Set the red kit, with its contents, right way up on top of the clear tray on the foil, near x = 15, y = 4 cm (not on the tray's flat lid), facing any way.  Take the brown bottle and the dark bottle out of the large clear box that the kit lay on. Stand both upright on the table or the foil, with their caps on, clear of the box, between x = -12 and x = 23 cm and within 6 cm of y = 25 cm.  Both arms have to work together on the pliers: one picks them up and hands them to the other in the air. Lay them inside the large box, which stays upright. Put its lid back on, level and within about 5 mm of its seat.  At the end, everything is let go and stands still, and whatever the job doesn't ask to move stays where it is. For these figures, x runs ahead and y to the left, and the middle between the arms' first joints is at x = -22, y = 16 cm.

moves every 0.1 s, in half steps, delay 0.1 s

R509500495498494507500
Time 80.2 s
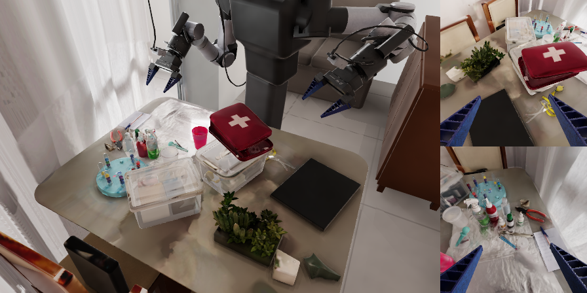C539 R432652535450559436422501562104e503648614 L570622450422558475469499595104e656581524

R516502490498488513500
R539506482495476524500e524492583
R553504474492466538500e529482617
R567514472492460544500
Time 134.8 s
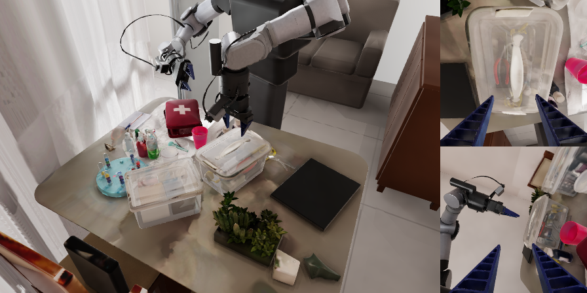C539 R472642524534498406468594486050e470619646 L513652458500600500429500570065e570555465

L497496503
L497496503
hold
hold
hold
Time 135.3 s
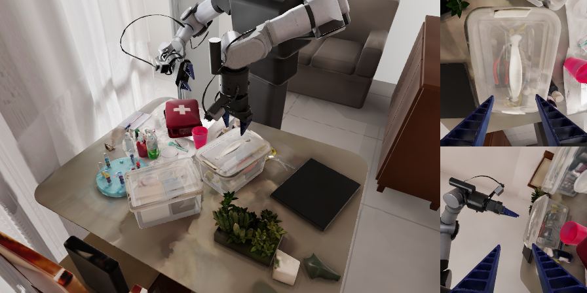C539 R472642524534498406468594486050e470619646 L513651458500600501429499570065e570555465

hold
hold
hold
hold
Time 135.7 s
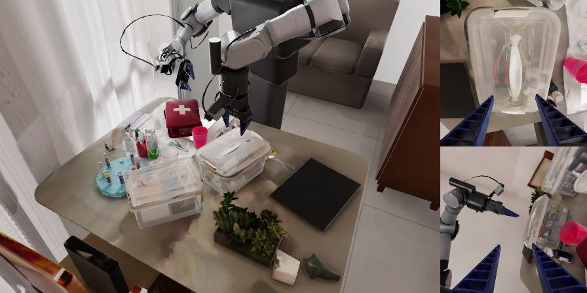C539 R472642524534498406468594486050e470619646 L513651458500600501429499570065e570555465

hold
hold
hold
hold
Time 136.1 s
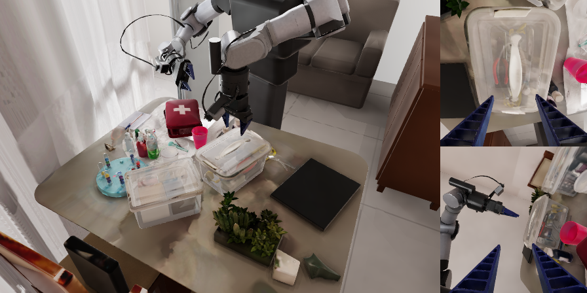C539 R472642524534498406468594486050e470619646 L513651458500600501429499570065e570555465

hold
hold
hold
hold
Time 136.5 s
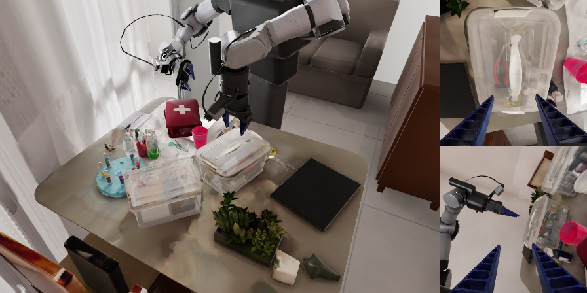C539 R472642524534498406468594486050e470619646 L513651458500600501429499570065e570555465

done
